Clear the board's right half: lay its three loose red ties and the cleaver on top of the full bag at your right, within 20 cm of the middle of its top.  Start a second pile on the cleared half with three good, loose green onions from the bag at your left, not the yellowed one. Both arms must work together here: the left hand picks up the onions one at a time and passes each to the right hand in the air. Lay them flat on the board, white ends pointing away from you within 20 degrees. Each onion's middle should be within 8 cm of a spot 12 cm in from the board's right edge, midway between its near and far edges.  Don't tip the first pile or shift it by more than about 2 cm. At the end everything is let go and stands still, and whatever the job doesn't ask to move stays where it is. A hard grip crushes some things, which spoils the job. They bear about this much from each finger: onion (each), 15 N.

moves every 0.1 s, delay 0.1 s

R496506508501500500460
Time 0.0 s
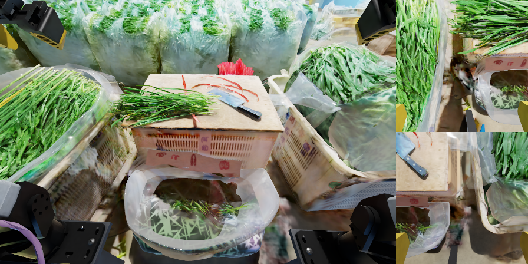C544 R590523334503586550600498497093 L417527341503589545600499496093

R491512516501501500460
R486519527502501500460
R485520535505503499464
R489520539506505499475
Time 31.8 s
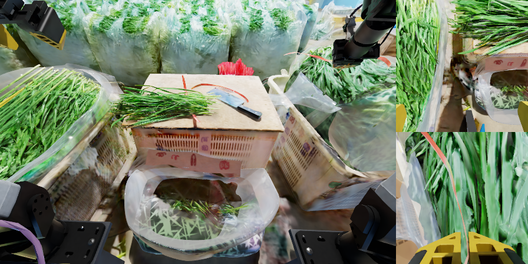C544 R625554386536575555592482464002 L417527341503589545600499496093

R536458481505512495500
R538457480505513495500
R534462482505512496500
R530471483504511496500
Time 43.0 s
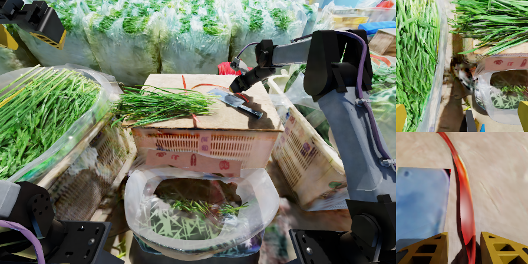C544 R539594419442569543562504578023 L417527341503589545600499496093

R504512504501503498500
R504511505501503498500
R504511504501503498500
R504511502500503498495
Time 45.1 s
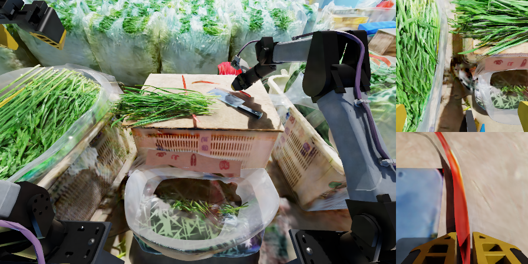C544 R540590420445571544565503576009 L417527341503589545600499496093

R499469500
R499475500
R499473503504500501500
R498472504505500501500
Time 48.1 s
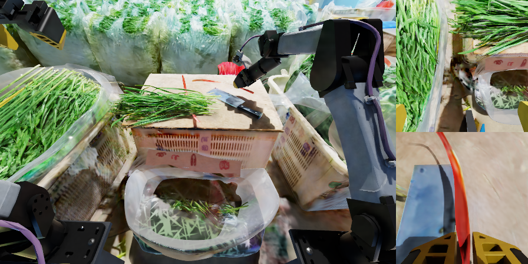C544 R544586413446574540567508574009 L417527341503589545600499496093

R553455507510517495500
R551461506509517495500
R550470501507517495500
R539478502505514496500
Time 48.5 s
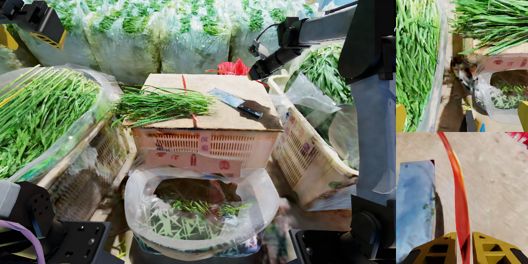C544 R557576411455573550576502565009 L417527341503589545600499496093

R540477502505515496500
R543473502506516495500
R549471498505517495500
R541471502506515495500
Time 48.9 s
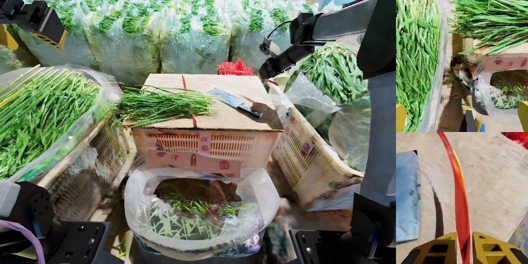C544 R567573409462575554582500557009 L417527341503589545600499496093

R543471501506516495500
R544474498505517495500
R549474495505518494500
R543475499505516495500
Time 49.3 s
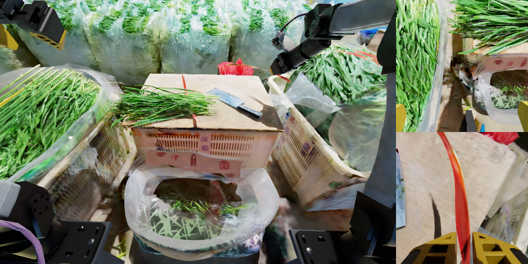C544 R578568406471575559588497548009 L417527341503589545600499496093

R544473499506517495500
R545473497505517494500
R550472494505519494500
R543474497505516495500
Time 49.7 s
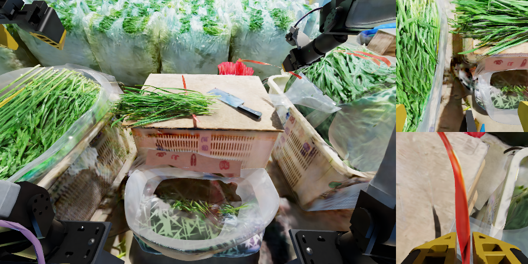C544 R588563405480575563593494537009 L417527341503589545600499496093

R544475494504516495500
R545476493503515495500
R550474490502516495500
R542476491502513496500
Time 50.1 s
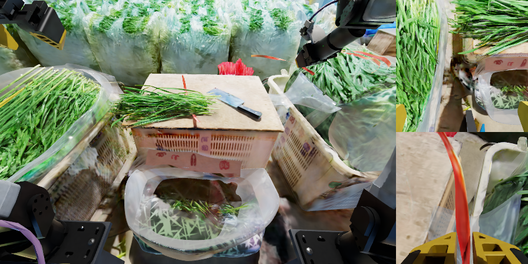C544 R599560403488574566596491527009 L417527341503589545600499496093

R543472491503514495500
R544467491504514495500
R549462490504516494500
R542463492505514495500
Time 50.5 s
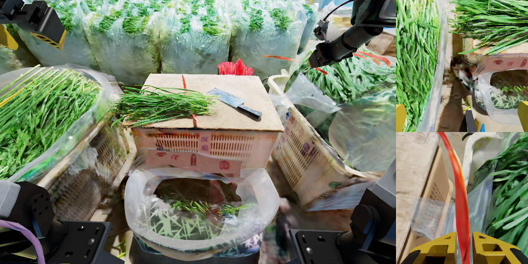C544 R609558400496575566598489519009 L417527341503589545600499496093

R543463491504515494500
R544465489504515494500
R550464488503517494500
R542469489503515495500
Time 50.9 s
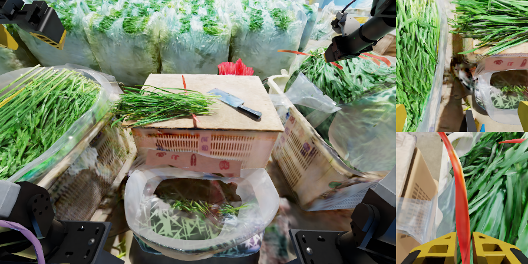C544 R620552397504574567599486509009 L417527341503589545600499496093

R543469488503516495500
R542474488502516495500
R544473488502516495500
R540476490502515495500
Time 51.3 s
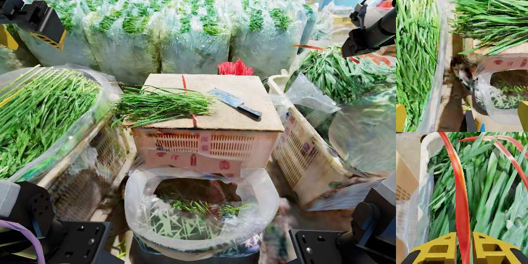C544 R630546394513573567599483499009 L417527341503589545600499496093

R535488491501514496500
R529500492500512497500
R528504493500511497500
R525504494500510497500
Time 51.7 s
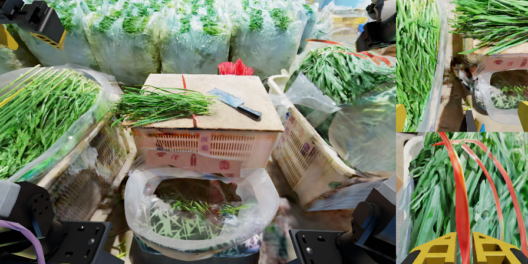C544 R636544392519572567598482492009 L417527341503589545600499496093

R521507496500509497500
R518506499501508497500
R516506500502507497500
R517504501503507496500
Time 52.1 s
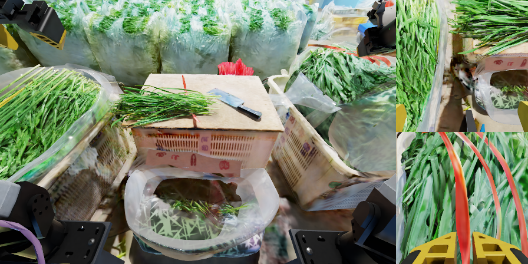C544 R637548391519574564598482491009 L417527341503589545600499496093

R517502502504507496500
R518499502504507495500
R518494502505507495500
R518491502505507495500
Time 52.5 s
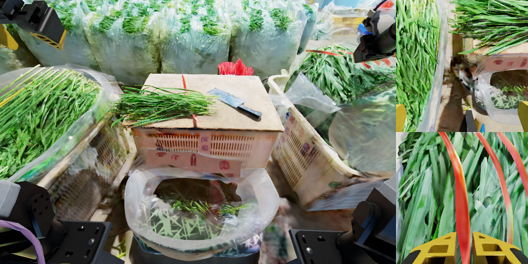C544 R637552391519575563598483491009 L417527341503589545600499496093

R517489501505507495500
R517488501504507495500
R517488500504507496500
R517488500504507496500
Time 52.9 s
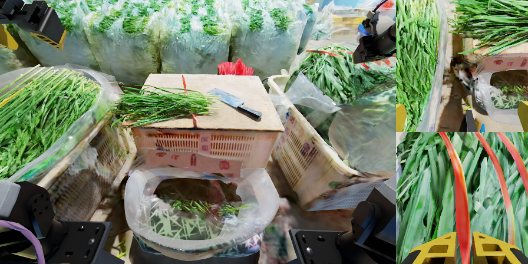C544 R638552391520574564598482490009 L417527341503589545600499496093

R515489500504506496500
R511490500503504497500
R505492501502502498500
R501494501
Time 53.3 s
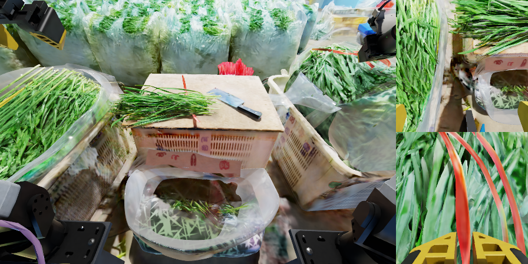C544 R642551391525572564597479485009 L417527341503589545600499496093

R499495501
R499495500
R499495500
R499495500
R499496501
R499497501
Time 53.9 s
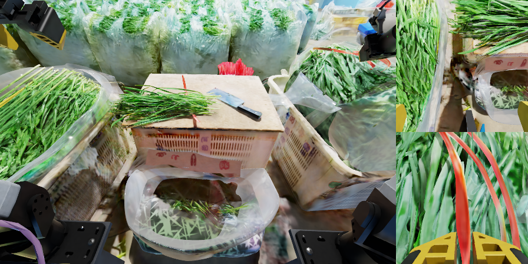C544 R642550391526572564596479484009 L417527341503589545600499496093

R499497501
R499497501
R499498501
hold
hold
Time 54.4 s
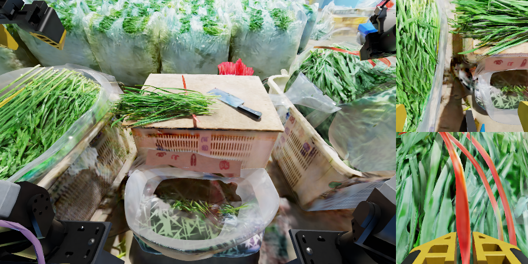C544 R642549391526571565596479484009 L417527341503589545600499496093

hold
hold
hold
R498501500
R498501500
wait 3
R499501499500500500514
R499501499500500500512
R499501499500500500507
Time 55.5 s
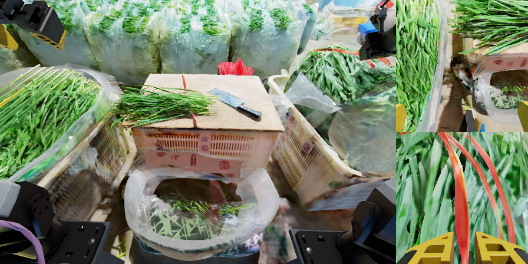C544 R642549391527571565596479484021 L417527341503589545600499496093

R499502500
R499503500
R500504500
R500504500
R499504500
R494493501
R489482501
R476485498499496502528
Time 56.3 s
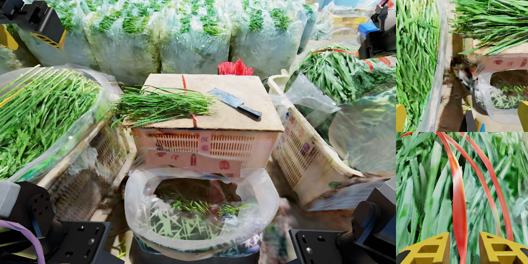C544 R642548391526571565596479484021 L417527341503589545600499496093

R462490497498491503528
R458499494497489504514
R456513492496487504500
R455525491495486505500
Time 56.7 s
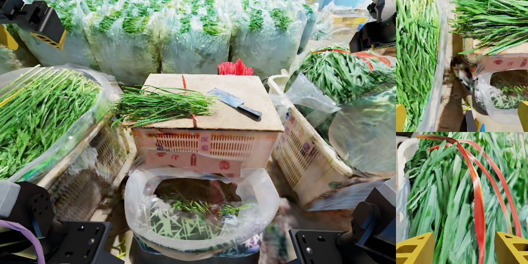C544 R632543390521570568597479491048 L417527341503589545600499496093

R453529493495485505500
R465518500498488503500
R466511502501487502500 L495503504500501500460
R464510502502487502500 L491506508500501501460
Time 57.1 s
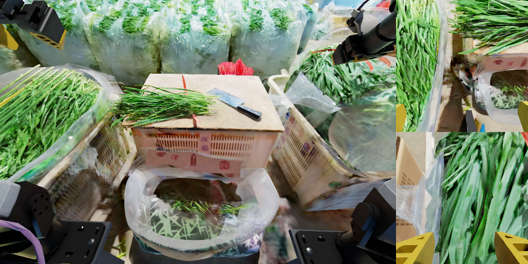C544 R620551387510575565599484503048 L417527341503589545600499496073

R457514499501485503500 L487509513500501501460
R465510502502487502500 L490509513501502500464
R465511502502487503500 L485513518501503501475
R464513500502487503500 L481516522502504501492
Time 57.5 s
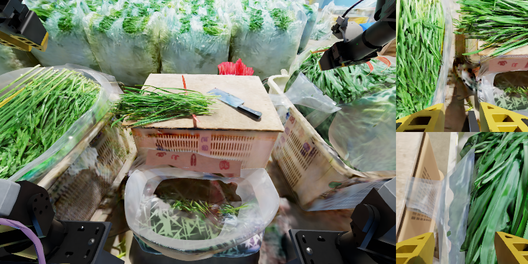C544 R610556386501576565598486514048 L414529343502589545600500496018

R457516498501486503500 L476519528502505501500
R464511500501488503500 L482516523502505501500
R464511501501488503500 L481516525502506501500
R463512500502488503500 L479516526503506501500
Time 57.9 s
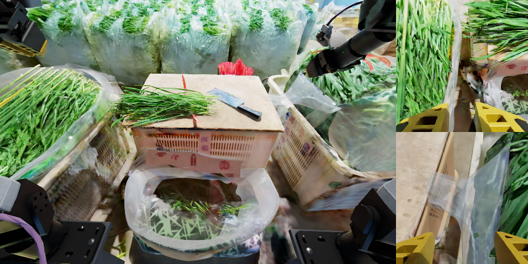C544 R599560385493576564596489524048 L407534349501589545600501494018

R456518497501486503500 L473520531503506501500
R465513499501488503500 L480516525503505501500
R465512500501488503500 L481515526503506502500
R464513500501487504500 L479514527504506502500
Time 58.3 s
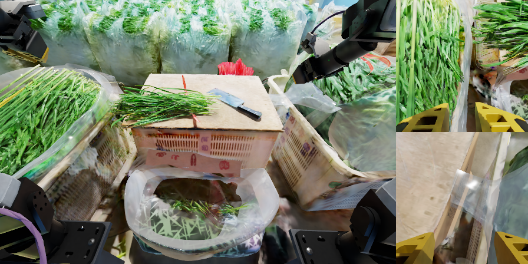C544 R589565383485577562594491534048 L400539356502589545600503491018

R456518496500484504500 L473518531503506502500
R463515497500487504500 L478513525504505501500
R464515497500487504500 L478509527505505502500
R462516497500486504500 L476505529506506503500
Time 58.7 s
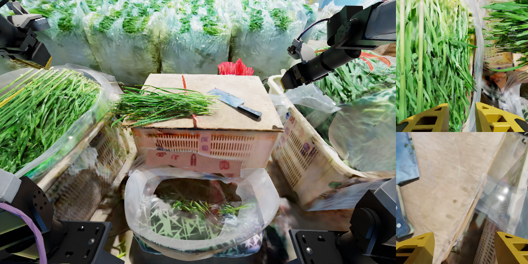C544 R578569382476577560589494544048 L393546362502590544599503488018

R456520495500484505500 L471510534506506503500
R464518496499487504500 L477509527505505502500
R465520496499487504500 L479509525505505502500
R468520497498488504500 L480505525505505502500
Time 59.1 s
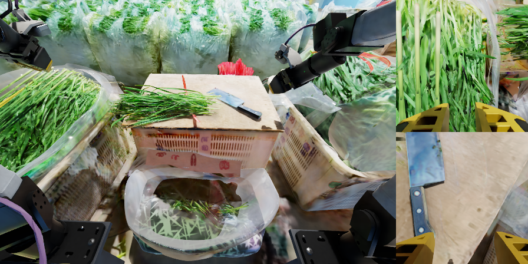C544 R568571381467575557584495554048 L386551369502590545599505485018

R466524495497488504500 L478505526506505502500
R468526495496489504500 L480507523504504502500
R475528495496491503500 L485506518504504501500
R479528496495492503500 L488502517504504501500
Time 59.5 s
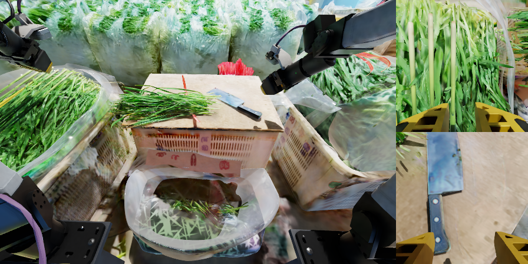C544 R560572380461574555579496561048 L381554374502589546598507483018

R481528496495493503500 L489501515504503501500
R482527496495493503500 L489501513504503500500
R483526495495493503500 L490502512503502500500
R484526495495493502500 L490503512503502500500
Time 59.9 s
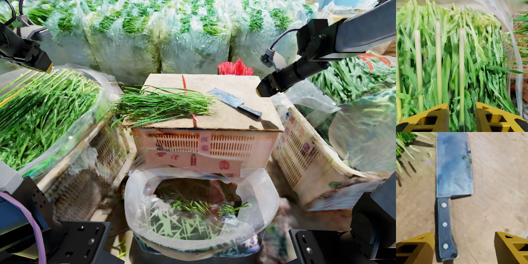C544 R556574380458573554577497564048 L379555377502588547598508481018

R484526495494493502500 L491502512503502500500
R484527495494494502500 L491503512503502500500
R486525495494495502500 L492501510503502500500
R489523496495495502500 L493500508503502500500
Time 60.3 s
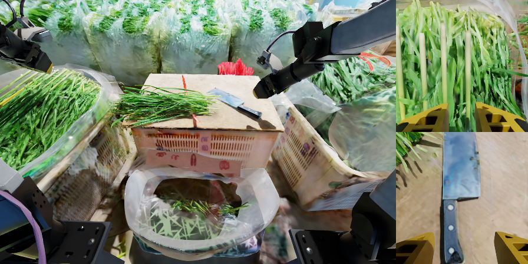C544 R554575380456573552575497566048 L377556379502588547598508481018

R492522496495496502500 L495499507503502500500
R493522496495496502500 L496499507503502500500
R493523496495497502500 L496499507
R493523496494497502500 L496499507
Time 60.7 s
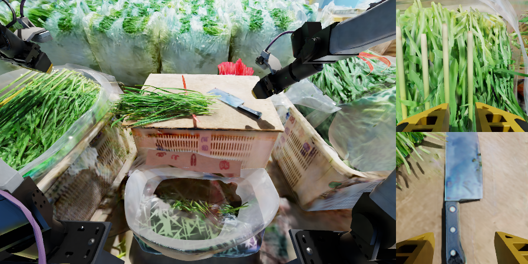C544 R553576380455573552574498567048 L377556379502588548598509480018

R494520495495497501500 L496499506
R495511496497498501500 L498500503
R497503498
hold
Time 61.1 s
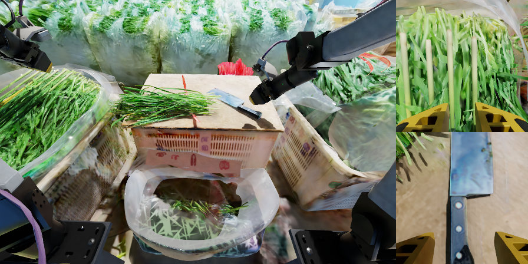C544 R552581378453575547573502569048 L376556380502587550597509479018

hold
hold
hold
R493508506
R486517512
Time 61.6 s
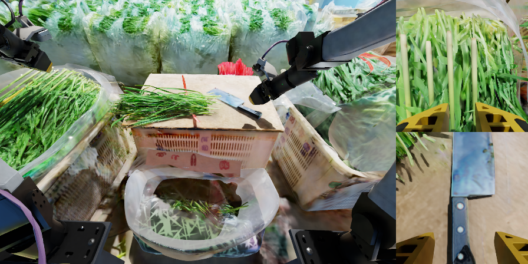C544 R551581379453574547572502569048 L376556380503587550597509479018

R481526517
R481528520
R488520521502503499500
R495511522504504499500
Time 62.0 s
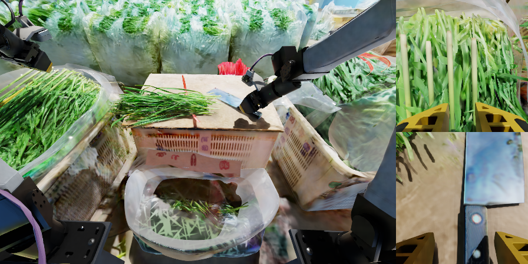C544 R544593380450576543569505572048 L376556380503587550597509479018

R500510518504504499500
R502514514502504499500
R504507512503505499500
R504501510502505498500
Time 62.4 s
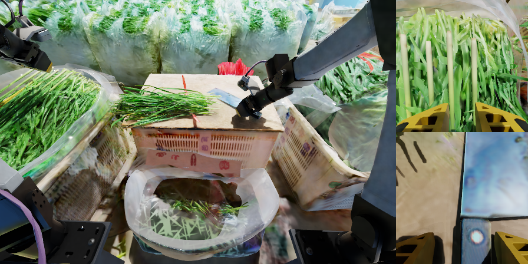C544 R543597383450574544569503572048 L376556380503587550597509479018

R505501507501504498500
R505502505500504498500
R505502505500504498460
R505502505500504498460
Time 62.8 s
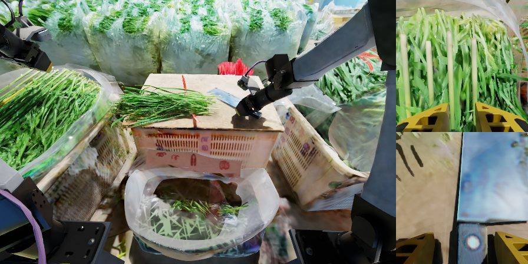C544 R543596384451574546570502571028 L376556380503587550597509479018

R504501503500503499473
R503501503500503499476
R503501502500502499476
R503501502500502499476
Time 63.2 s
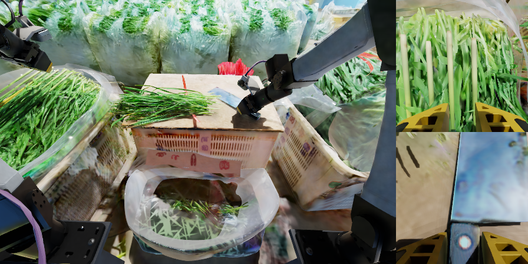C544 R543597384451574546571503571026 L376556380503587550597509479018

R502501502
R502501502
R505492502
R508482502
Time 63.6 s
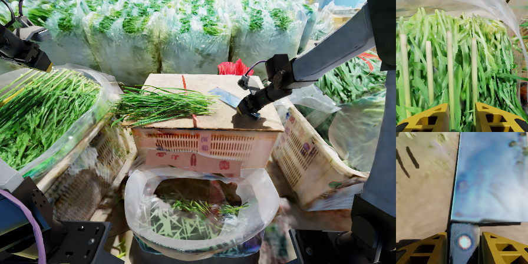C544 R543597384451574546571503570026 L376556380503587550597509479018

R521474502
R534466501
R537455500
R536444500
R521445500504498501490
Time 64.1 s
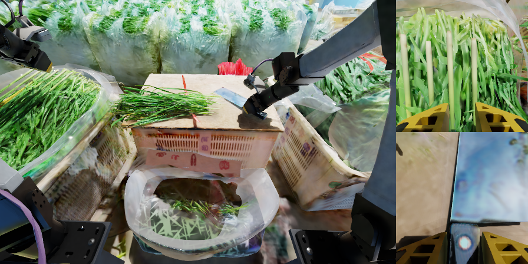C544 R553595384456578544574505567026 L376556380503587550597509479018

R505449501506496502490
R497455501507495503490
R496460502507495503490
R496459503508495503490
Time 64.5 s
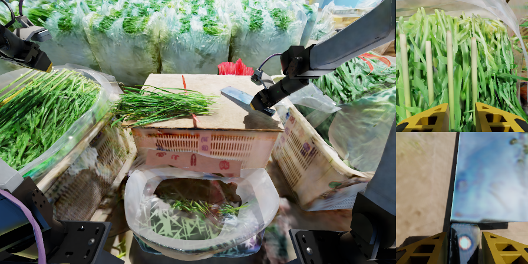C544 R555593383457580542575506566026 L376556380503587550597509479018

R496458505509495503490
R496460506510496503490
R496468505508497504490
R497481503505498503490
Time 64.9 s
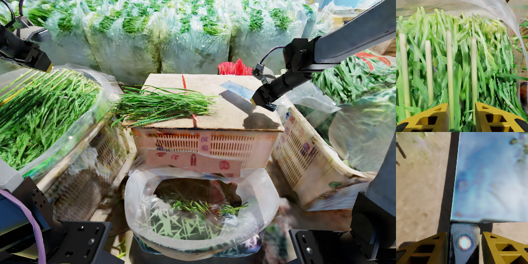C544 R555584384455576546572501569026 L376556380503587550597509479018

R499495501
R501503500
R501504500
R501505500
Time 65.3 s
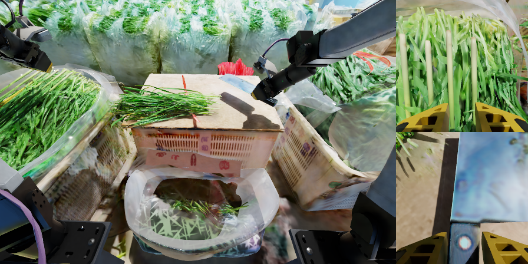C544 R554581385453575547572501570026 L376556380503587550597509479018

R500505499
R500504499
R500504499
R500504499
R500504499
R500504499
R510497498499503500490
R520489497499505499490
R531480496499508498490
R537472494500510497490
R538462494501510496490
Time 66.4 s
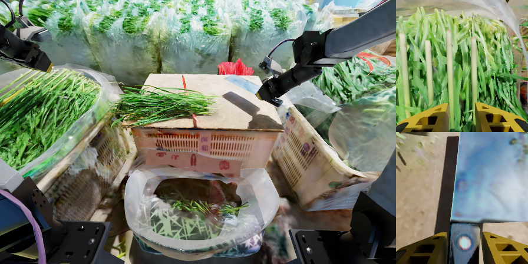C544 R562580383456576548576503565025 L376556380503587550597509479018

R539459496503511495490
R541460496502511495490
R542464495501511494490
R532472495500509495490
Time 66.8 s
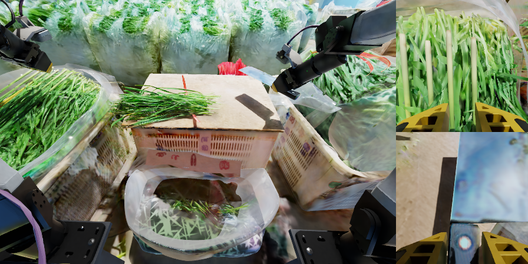C544 R574570383462576554582501557025 L376556380503587550597509479018

R532474494500509495490
R534473493500509494490
R540469494501510494490
R535470495502509494490
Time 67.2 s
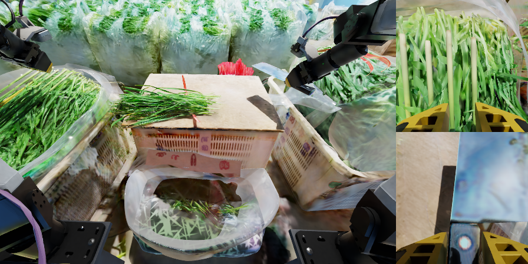C544 R584566381468577555587500549025 L376556380503587550597509479018

R535469495502509493490
R535470493501509493490
R541470493501510493490
R535474493501508494490
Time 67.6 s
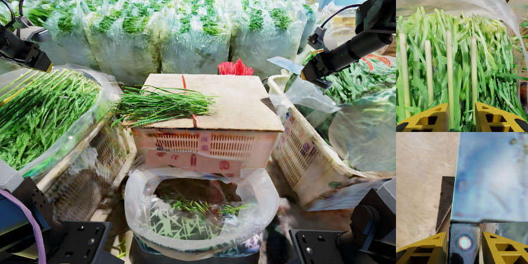C544 R594560381476577559591498541025 L376556380503587550597509479018

R536474492501509494490
R536475492501509493490
R541472492501510493490
R535476493501508493490
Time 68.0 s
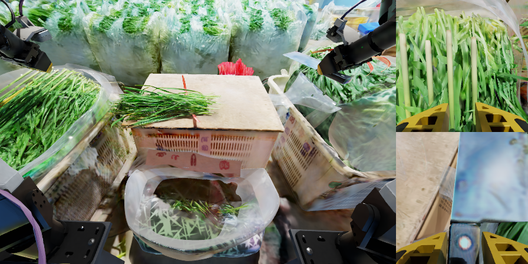C544 R605554379483577561594495533025 L376556380503587550597509479018

R536478493500509493490
R537482492499509494490
R543482492498510494490
R537487494498509494490
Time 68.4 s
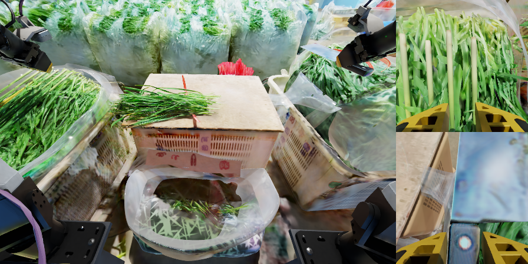C544 R616546377491576565597491524025 L376556380503587550597509479018

R538493495497509495490
R539500495495509496490
R545501494495510496490
R539501495495509496490
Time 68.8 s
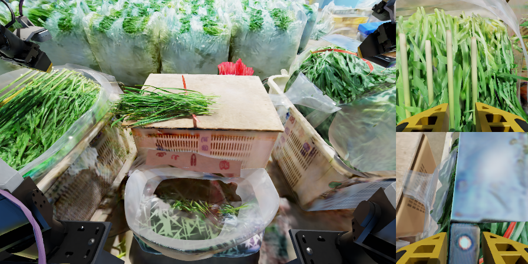C544 R628541376499575566598488516025 L376556380503587550597509479018

R539499494496509496490
R540497495496509496490
R545496495496510496490
R538500495496509496490
